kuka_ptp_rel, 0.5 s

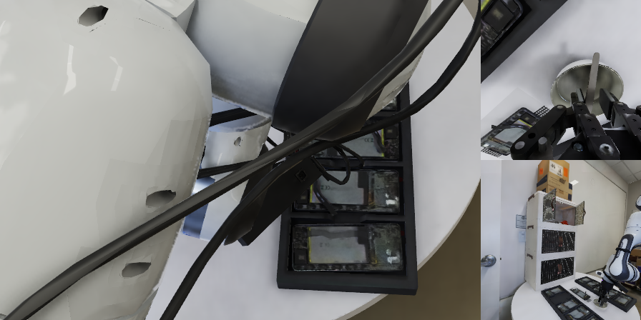R joints -37 47 20 -139 -13 188 -59, 467 -34 30, 18 22 -96, -75 66 0, 26. Camera 0 -207 864, 53 14 -83, 8 -99 -12

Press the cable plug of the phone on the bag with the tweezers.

PTP_REL {A1 -0.22, A2 -0.55, A3 0.22, A4 -0.38, A5 -0.13, A6 -0.20, A7 0.22}
GRIP(26.0)
